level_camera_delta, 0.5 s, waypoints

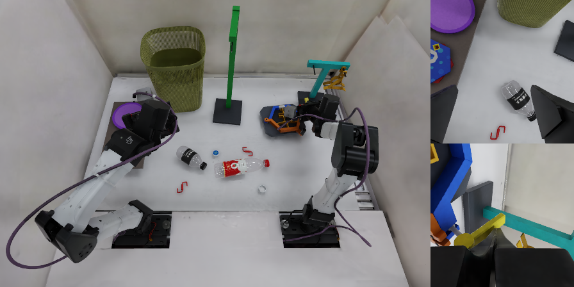R 412 841 693, -21 45 87, -9 -89 44, 0. L -195 680 460, -19 53 83, 95 -12 29, 90. Camera 943, 0 87 50, 100 0 0

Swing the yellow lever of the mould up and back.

R498502501499501500500 L500500500
